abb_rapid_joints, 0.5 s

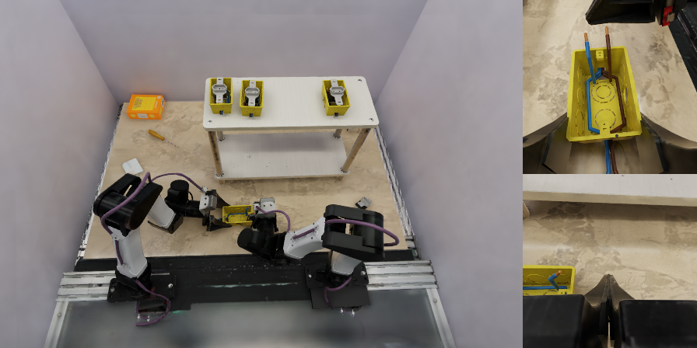R joints 74 91 25 23 71 38, 221 -86 70, 97 -3 -23, -2 -100 6, 0. L joints -25 112 25 60 66 25, 218 34 32, -7 -98 -18, -100 7 2, 60. Camera -166 -26 983, 50 -6 -87, -7 -100 3
T_ROB_R: MoveAbsJ [74.5,91.1,25.0,22.8,71.1,38.4], vmax, fine, tool0;
T_ROB_R: g_MoveTo 0.0;
T_ROB_L: MoveAbsJ [-25.3,111.9,24.5,59.7,66.5,25.4], vmax, fine, tool0;
T_ROB_L: g_MoveTo 60.5;

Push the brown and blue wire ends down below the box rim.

T_ROB_R: MoveAbsJ [75.6,98.5,36.6,17.2,71.1,41.3], vmax, fine, tool0;
T_ROB_L: g_MoveTo 19.5;
